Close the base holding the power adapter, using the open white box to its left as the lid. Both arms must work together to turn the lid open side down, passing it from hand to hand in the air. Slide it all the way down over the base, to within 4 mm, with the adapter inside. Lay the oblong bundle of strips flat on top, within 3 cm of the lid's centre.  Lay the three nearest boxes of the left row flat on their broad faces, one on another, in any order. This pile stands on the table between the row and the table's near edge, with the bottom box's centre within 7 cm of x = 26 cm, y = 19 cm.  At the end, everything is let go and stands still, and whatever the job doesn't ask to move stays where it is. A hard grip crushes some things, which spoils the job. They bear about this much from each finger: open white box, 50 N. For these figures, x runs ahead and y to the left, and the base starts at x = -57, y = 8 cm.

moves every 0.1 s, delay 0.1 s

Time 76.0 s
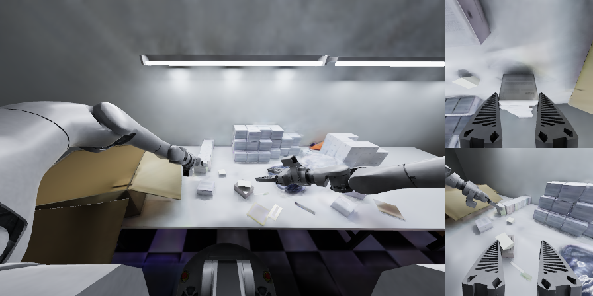C530 R560625391447555564577500564108e633527273 L461646440516569570402501522107e439521325 E500530

L500500500500500500494
L499500500500500500494
L499500500500500500504
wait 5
L500496497
L499491493
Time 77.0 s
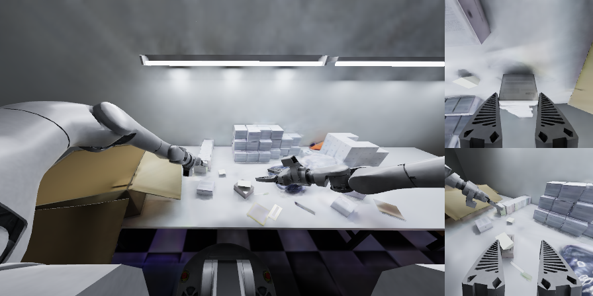C530 R560625391447555564577500564108e633527273 L461646440516569570402501522107e437519324 E500530

L496484488500497498500
L494480484500494495500
L492478479499490491500
L490478477497486487500
L491476481497485486500
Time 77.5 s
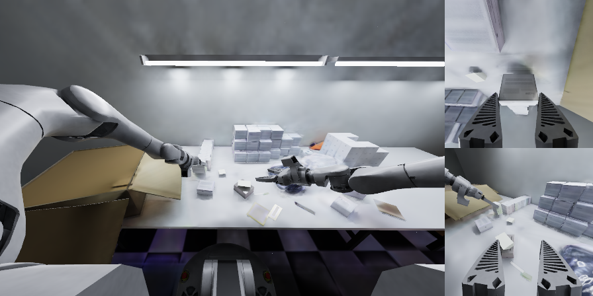C530 R560625391447555564577500564108e633527273 L458638430515570570401513509107e428510321 E500530

L493473486498485486500
L494473490498485486500
L494474491498485486500
L495479491498486486500
L496485491498486486500
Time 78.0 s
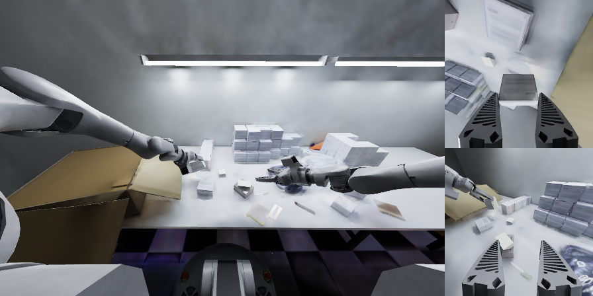C530 R560625391447555564577500564108e633527273 L456627423514569571409537483107e415504314 E500530

L497492491497485486500
L498498490497485486500
L500502488497485486500e482512490
L501504486497485486500e482514490
L501505485497485486500
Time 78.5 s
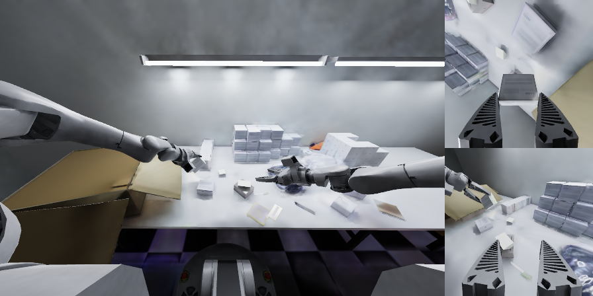C530 R560625391447555564577500564108e633527273 L456624419514569571429557459107e407506309 E500530

L502506486496486486500
L505504487497486486500
L505504487497486486500
L506505486497485486500
L506504487497485486500
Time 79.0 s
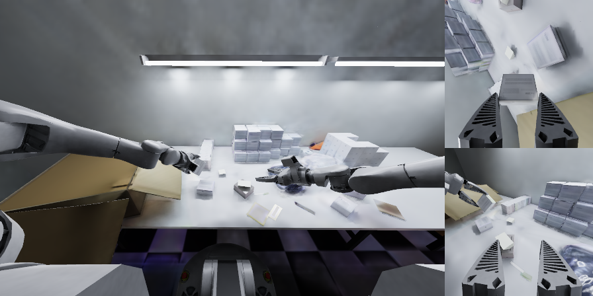C530 R560625391446555564577500564108e633527273 L457625413512569571458568440107e401511306 E500530

L507505487497486486500
L508505487498486486500
L508505486498486486500
L508507485497486486500
L508507486497486486500
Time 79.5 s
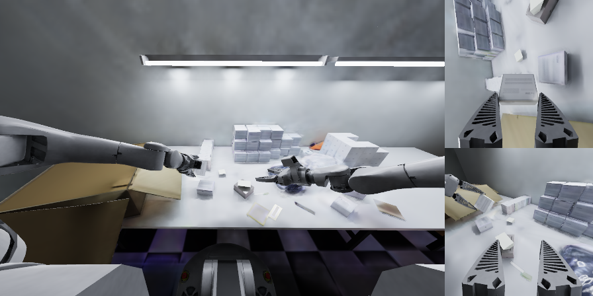C530 R560625391446555564577500564108e633527273 L462625407512569571497572431107e398518303 E500530

L508507486497486487500
L508507486497486487500
L508507486497486486500
L508507486497486486500
L508507486497486486500
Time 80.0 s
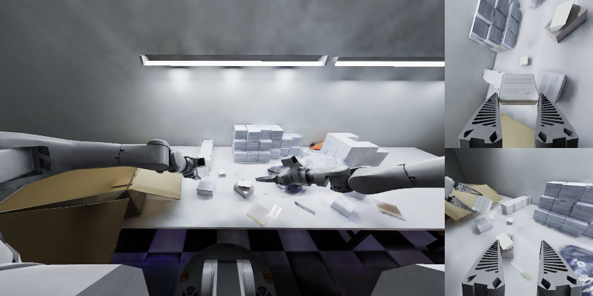C530 R560625391446555564577500564108e633527273 L466626402511569571529566431107e396525301 E500530

L508506487497486486500
L507506488497486486500
L509505489497486486500e497520494
L509505489498486486500e498521494
L508512486497486486500
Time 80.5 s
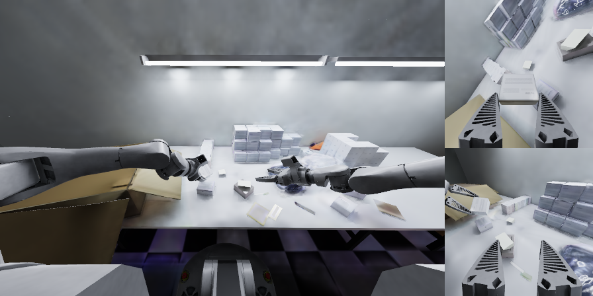C530 R560625391446555564577500564108e633527273 L469627397510570571560553440107e395532299 E500530

L510511486497485485500
L509507491498485485500
L509508491498485485500
L509509492499485485500
L509509493499485485500
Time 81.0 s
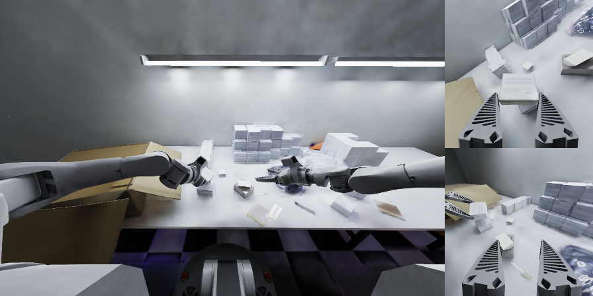C530 R560625391446555564577500564108e633527273 L472631391509570571585532457107e394540296 E500530

L508510494498485485500
L506509496498485485500
L504511498498485485500
L502514500498485485500
L502515501499488488500
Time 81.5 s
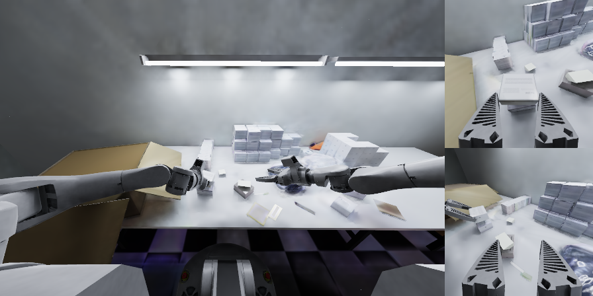C530 R560625391446555564577500564108e633527273 L475636389509571570598508480107e395546294 E500530

L501514501499491492500
L501510501500494495500
L500507502500497497500
L499506502
L500504503
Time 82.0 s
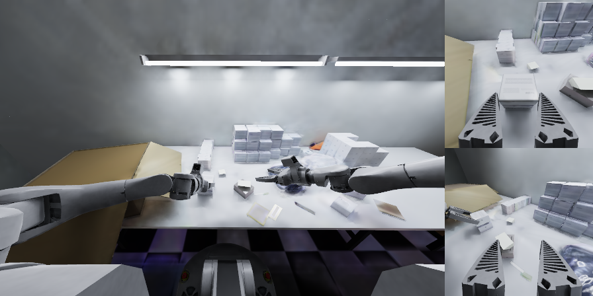C530 R560625391446555564577500564108e633527273 L475642388508571570599500488107e396551293 E500530

L501504503
L501503502
L500503502
L500504503
L500503503
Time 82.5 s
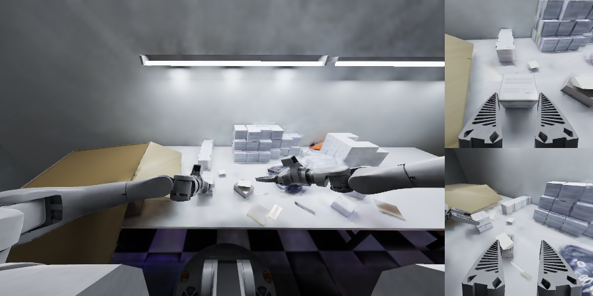C530 R560625391446555564577500564108e633527273 L475644388508571570599500488107e396551293 E500530

L501501502
L501499502
L501499502
L501499503
L501499503
L500500502
hold
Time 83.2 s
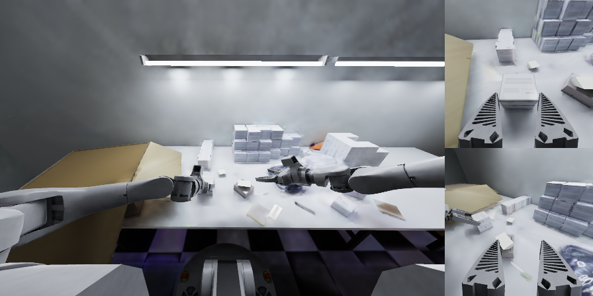C530 R560625391446555564577500564108e633527273 L475644389509571570599499488107e396552293 E500530

hold
hold
L500500500500500500514
L500500500500500500513
L500500500500500500510
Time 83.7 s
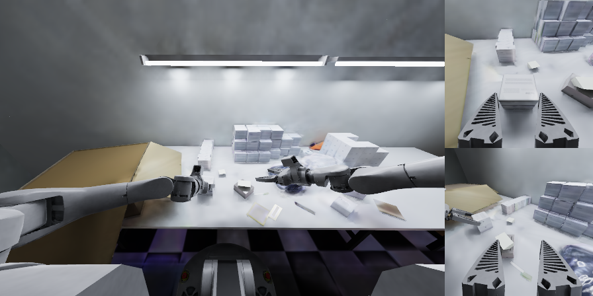C530 R560625391446555564577500564108e633527273 L475644389509571570599499488117e396552293 E500530

hold
hold
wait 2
L499492496
L499484492
L498476500
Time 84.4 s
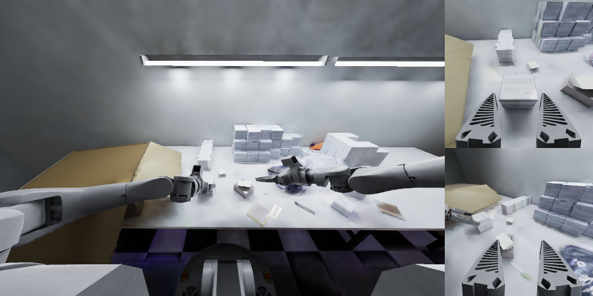C530 R560625391446555564577500564108e633527273 L475642387509571570599499488118e396551293 E500530

L496472510501499500500
L494476525
L494484532501498500500
L496490528
L498494528501499500500
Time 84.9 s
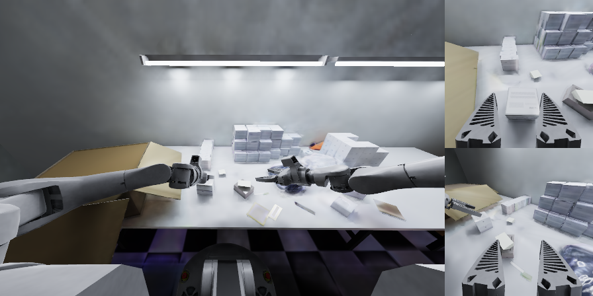C530 R560625391446555564577500564108e633527273 L473633398507569572600500491118e396547295 E500530

L497496533501499500500
L496496538502498500500
L498495525
L498497525
L496499532501499500500
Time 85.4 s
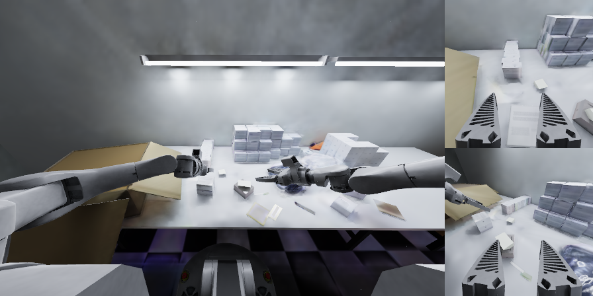C530 R560625391446555564577500564108e633527273 L471632411506568573600499493118e401547301 E500530

L494499539502498500500
L496501538
L496504537502499500500
L496505534
L499504522
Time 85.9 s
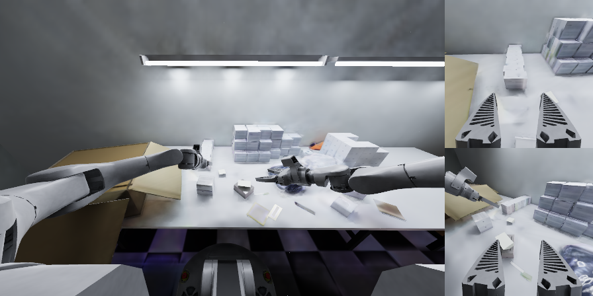C530 R560625391446555564577500564108e633527273 L468634429504566575600499495118e408547307 E500530

L499502519501499500500
L499503518
L499503518
L499501515
L499501511500499500500
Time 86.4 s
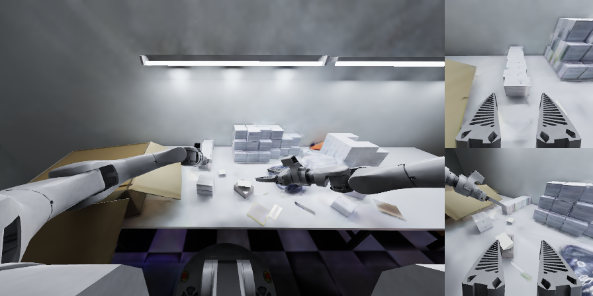C530 R560625391446555564577500564108e633527273 L467636438503565576600499497118e413548311 E500530

L499501509e507504503
L500501508e506504502
L501504505
L500503504
L500501505
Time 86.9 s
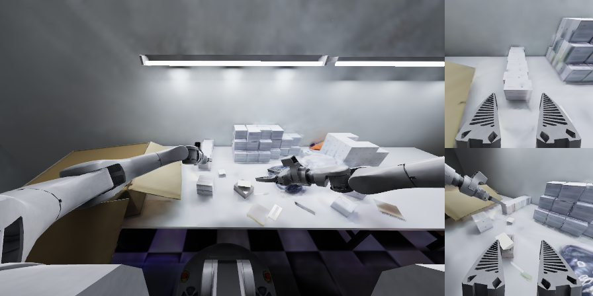C530 R560625391446555564577500564108e633527273 L466637441503565576600499498118e416549312 E500530

L499500506
L500500504501500501500
hold
hold
hold
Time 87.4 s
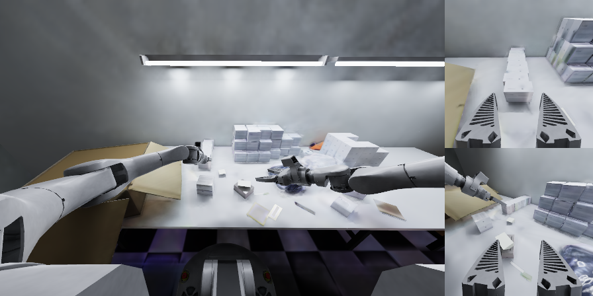C530 R560625391446555564577500564108e633527273 L466637443502565576600500497118e419549313 E500530

hold
L500507508
L500513515
L501511516
L502507514
L502506512
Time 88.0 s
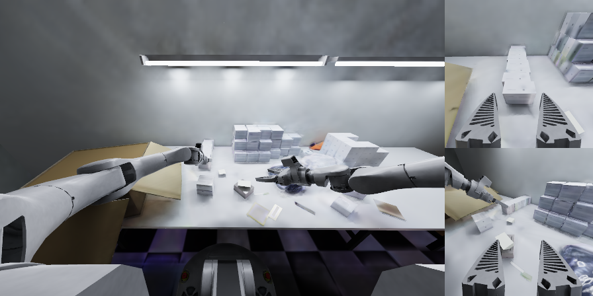C530 R560625391446555564577500564108e633527273 L466642448502565576600500498118e424549316 E500530

L502505511
L502504509
L501502507
L501501505
L500501506
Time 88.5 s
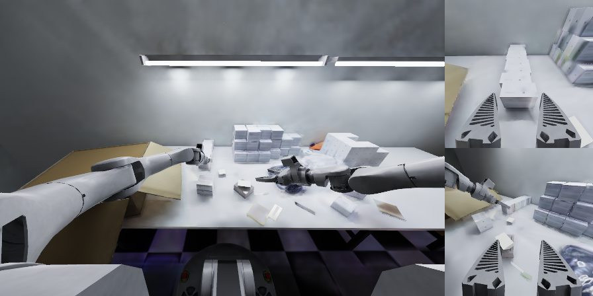C530 R560625391446555564577500564108e633527273 L466645451502565576600500498118e430549318 E500530

L500502506
L500501506
L501501506
L501500504500500499494
L501499502500500499494
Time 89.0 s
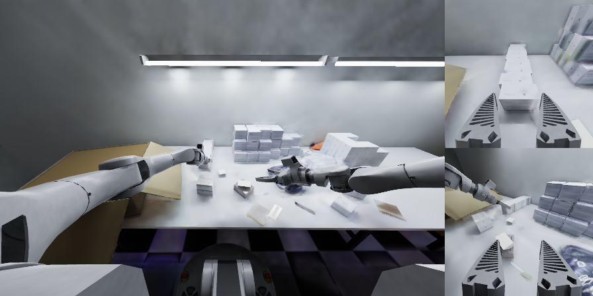C530 R560625391446555564577500564108e633527273 L466646453502565576600500498117e433549319 E500530

L500498502500500500488
L500498502500500500488
L500498501500500500488
L500500500500500500494
L500500500500500500494
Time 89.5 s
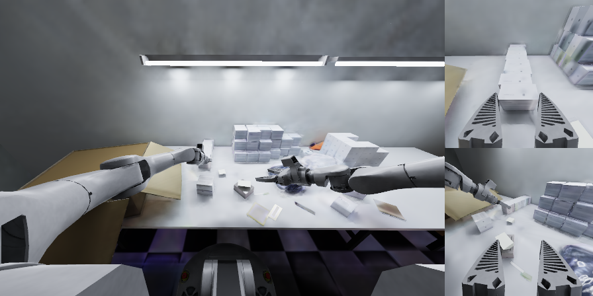C530 R560625391446555564577500564108e633527273 L466646453502565576600500498108e433549319 E500530

L500500500500500500494
L500500500500500500504
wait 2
L500495497
L500491493
L499486486500502502500
L499484480499504505500
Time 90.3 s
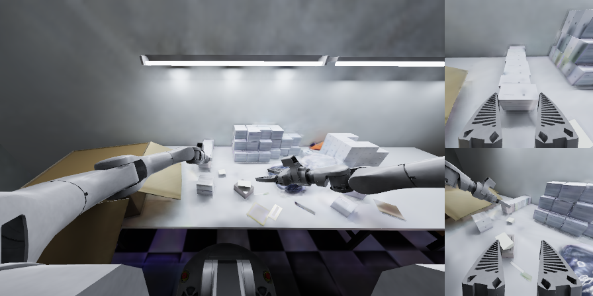C530 R560625391447555564577500564108e633527273 L467642451502564577600502496108e428547318 E500530

L498483475499508510500
L499482473499512514500
L498473478500514516500
L497462485500513515500
L497452490500513515500
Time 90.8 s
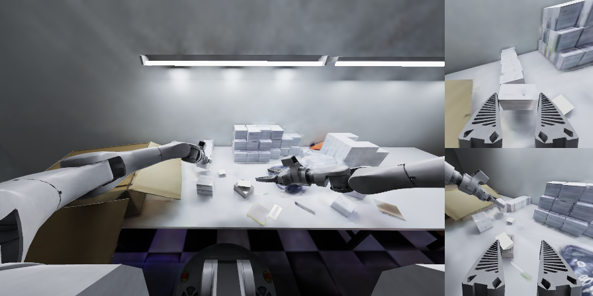C530 R560625391447555564577500564108e633527273 L468631439503567575595522476108e416541314 E500530

L498448492500514516500
L499457492501514516500e490476498
L500467492501514516500e493482498
L501486487500514515500
L502494487500514515500
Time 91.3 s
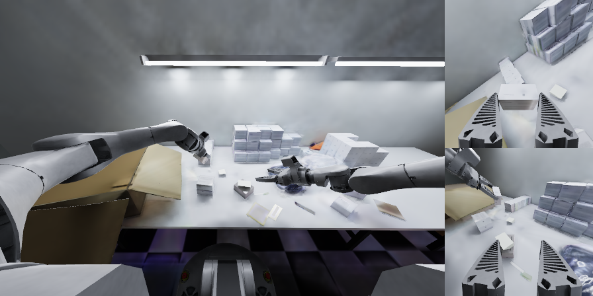C530 R560625391446555564577500564108e633527273 L469615432503567574574548453108e411528314 E500530

L502498486500514515500
L503497487500514515500
L503497487500514514500
L504497487500514514500
L504496487500514514500
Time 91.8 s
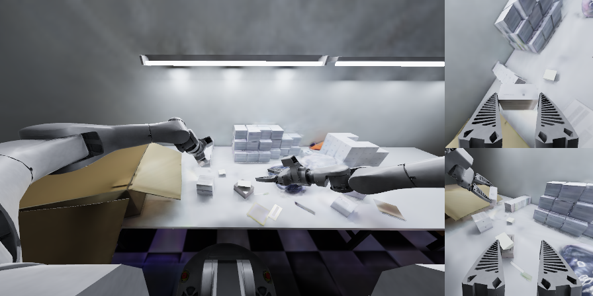C530 R560625391446555564577500564108e633527273 L470616425504569572545563437108e411522314 E500530

L505496486501514515500
L505495487501515515500
L505497486500515514500
L505494487501514514500
L506494487501514514500
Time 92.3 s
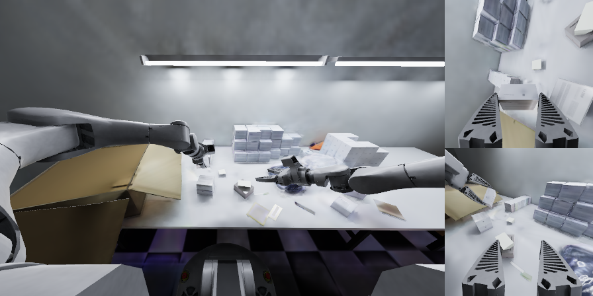C530 R560625391446555564577500564108e633527273 L472617417504570571514570430108e412514314 E500530

L507495487501515514500
L507495488501515513500
L509494487501516513500
L509494487501516513500
L509494488501516513500
